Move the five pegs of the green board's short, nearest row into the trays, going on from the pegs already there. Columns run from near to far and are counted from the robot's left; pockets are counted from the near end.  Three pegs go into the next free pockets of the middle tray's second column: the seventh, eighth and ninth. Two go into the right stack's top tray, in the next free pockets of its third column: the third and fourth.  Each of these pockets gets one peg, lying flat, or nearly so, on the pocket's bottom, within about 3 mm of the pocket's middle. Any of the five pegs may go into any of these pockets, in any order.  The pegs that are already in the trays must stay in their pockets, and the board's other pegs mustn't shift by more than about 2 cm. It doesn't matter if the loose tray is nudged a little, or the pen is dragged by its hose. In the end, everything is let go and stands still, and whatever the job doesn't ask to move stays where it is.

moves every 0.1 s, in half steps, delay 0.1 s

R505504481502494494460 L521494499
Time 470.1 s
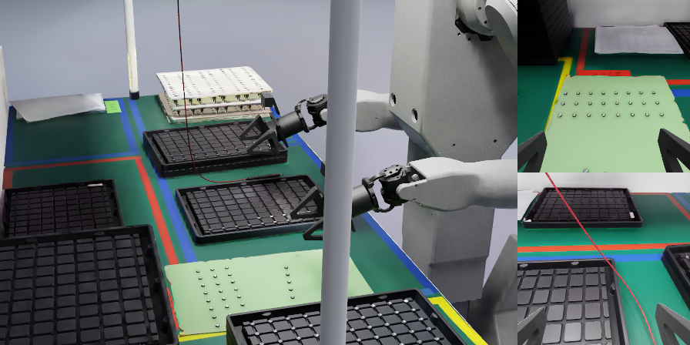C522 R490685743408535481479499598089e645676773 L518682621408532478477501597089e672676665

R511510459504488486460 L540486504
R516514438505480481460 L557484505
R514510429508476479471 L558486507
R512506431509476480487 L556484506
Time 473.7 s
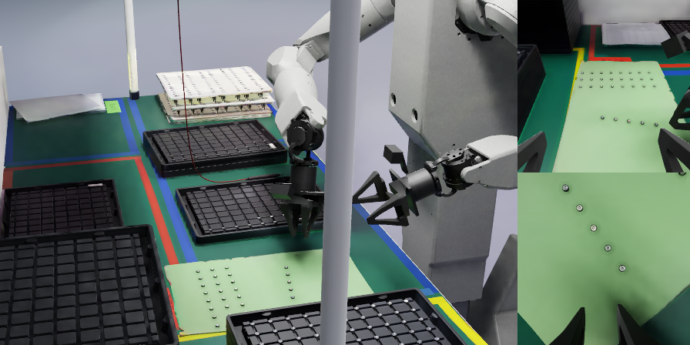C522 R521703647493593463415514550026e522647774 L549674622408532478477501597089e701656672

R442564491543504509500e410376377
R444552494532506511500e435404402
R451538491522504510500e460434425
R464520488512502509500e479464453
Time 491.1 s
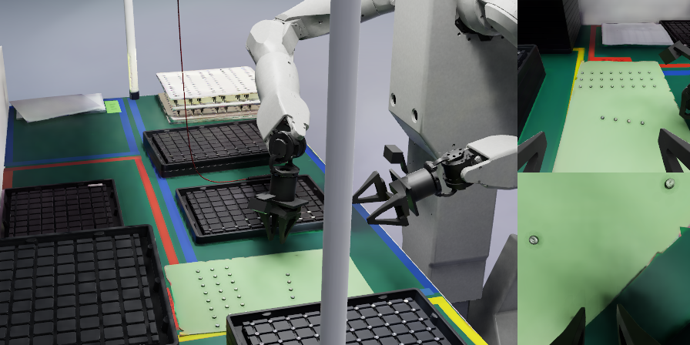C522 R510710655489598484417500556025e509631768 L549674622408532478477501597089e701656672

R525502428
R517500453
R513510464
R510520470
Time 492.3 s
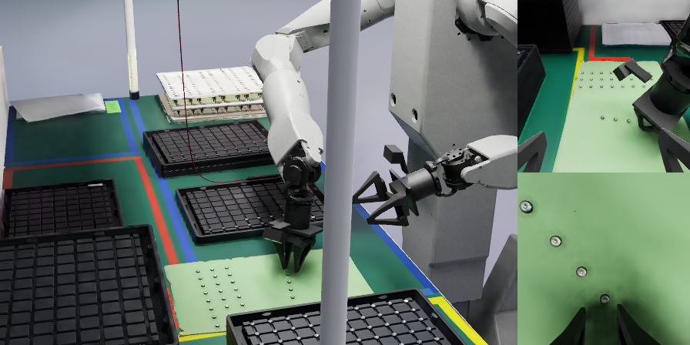C522 R516716637489598483416500554025e512635750 L549674622408532478477501597089e701656672

R504514493
R503510497
R502504499
hold
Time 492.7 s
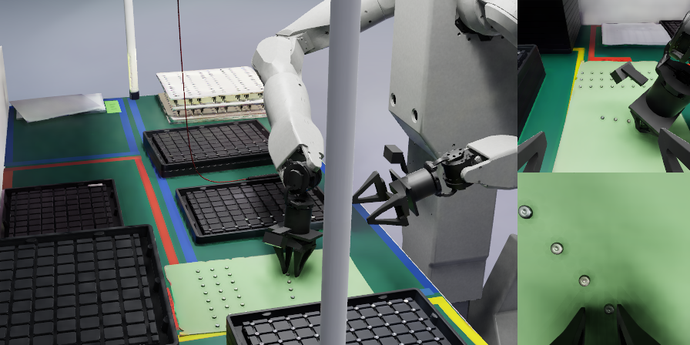C522 R516718635488598483416500554025e513636748 L549674622408532478477501597089e701656672

hold
R500490500
R500480500
R499484504
R498494506
R495506505
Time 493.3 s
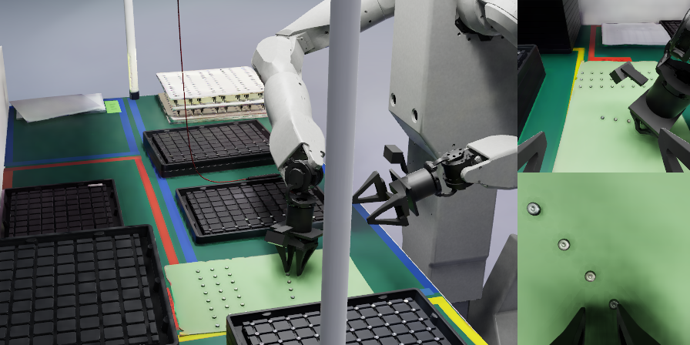C522 R518717635489598483416500554025e513636748 L549674622408532478477501597089e701656672

R493512504
R496514499
R496510499
R500506500
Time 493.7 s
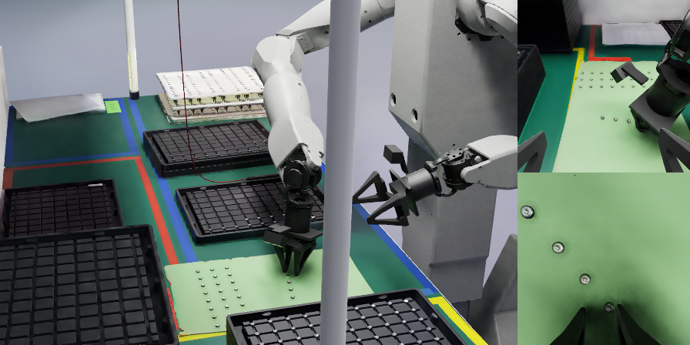C522 R516718635489598483416500554025e513636748 L549674622408532478477501597089e701656672

hold
hold
R504500499
R504502499
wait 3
R502490499
R502478499
R497482503
R494492507
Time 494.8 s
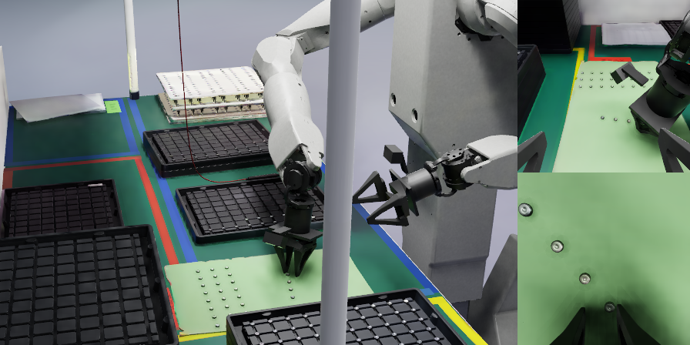C522 R517718636489598483416500554026e513636748 L549674622408532478477501597089e701656672

R488504505
R487508503
R490510499
R490506499
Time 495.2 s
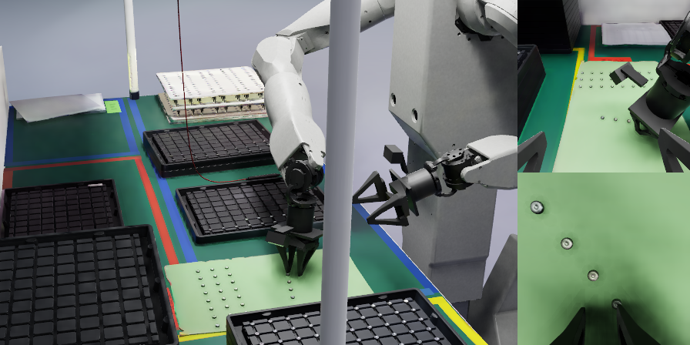C522 R518718635489598482416500554026e513636748 L549674622408532478477501597089e701656672

R494502500
R495502503
R495502503
R495502503
R495502503
R495500503
R495500503
R496500501
hold
R495490503
R490480506
R489484503
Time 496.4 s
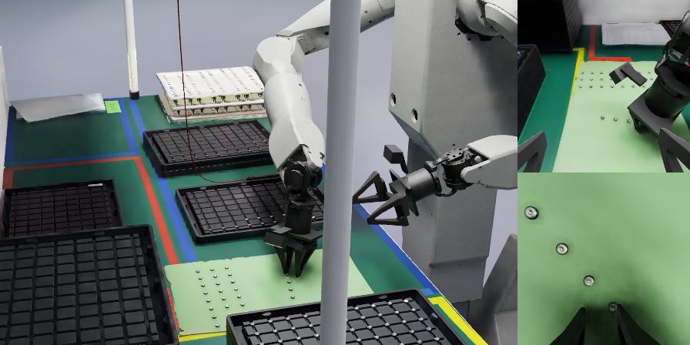C522 R517718635489598483416500554026e513636748 L549674622408532478477501597089e701656672

R485492502
R488498497
R495504495
R498506493
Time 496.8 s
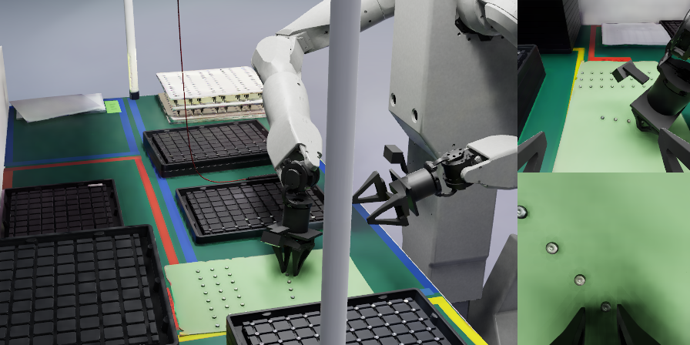C522 R515718636489598483416500555026e513636749 L549674622408532478477501597089e701656672

R500504494
R498500493
R499500496
R499500496
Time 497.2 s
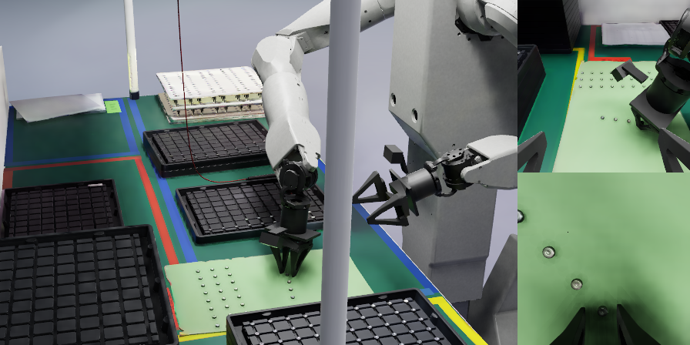C522 R515718636489598483416500554026e513636748 L549674622408532478477501597089e701656672

R499500496
R499500496
R499500496
R499500496
R499500496
R499488496
R499476496
R498482499
R495492505
R494500500
R495506497
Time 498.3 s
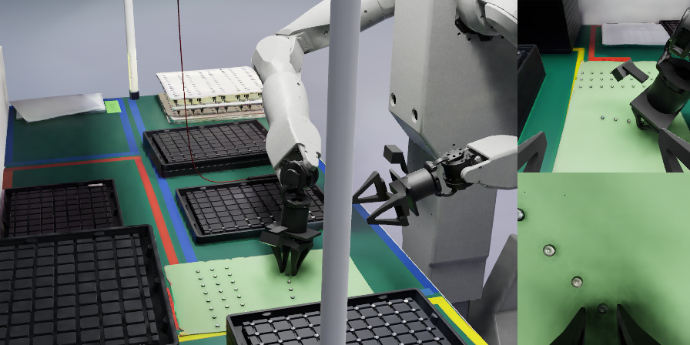C522 R515718636489598484416500554026e513636748 L549674622408532478477501597089e701656672

R500508492
R500504494
R500500494
R499500496
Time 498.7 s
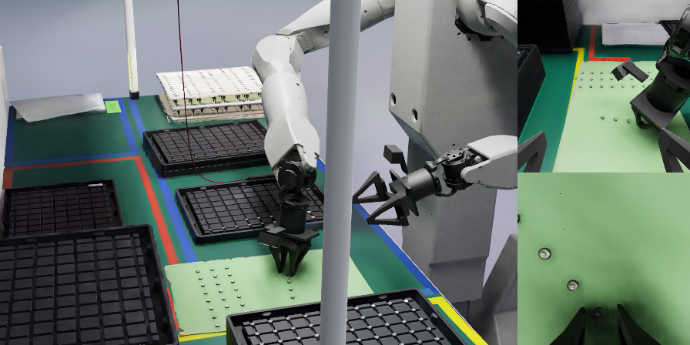C522 R514718636489598483416500554026e513636748 L549674622408532478477501597089e701656672

R501500496
R501500496
R501500496
R501500496
R501500496
R501500496
R501498496499498502480
R501496496499498502480
R496492499499500502490
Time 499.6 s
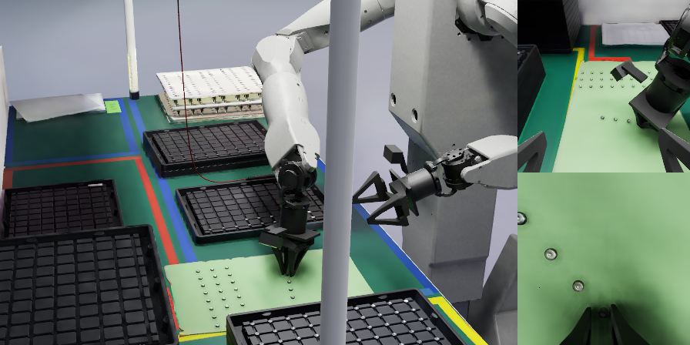C522 R515718635490598483416501554016e513636748 L549674622408532478477501597089e701656672

R496490499
R496490501
R498492501
R498494501
R498494499
R498494499
R498496501
hold
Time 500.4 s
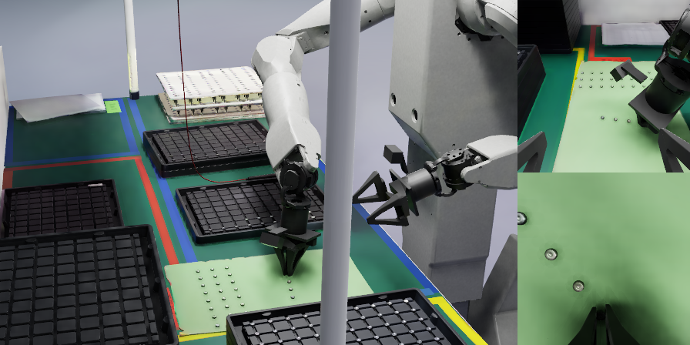C522 R515718635489598483416500554007e513636748 L549674622408532478477501597089e701656672

hold
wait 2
R500486500
R499472502
R491456520
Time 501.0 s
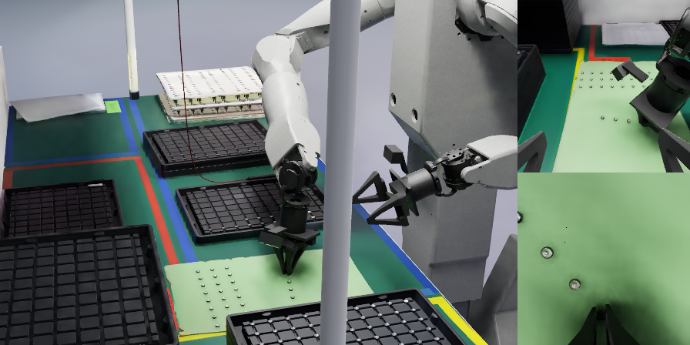C522 R514717636489598483416500554007e512635749 L549674622408532478477501597089e701656672

R482450539500502500500
R472464561502504501500
R467478570501506502500
R468488574
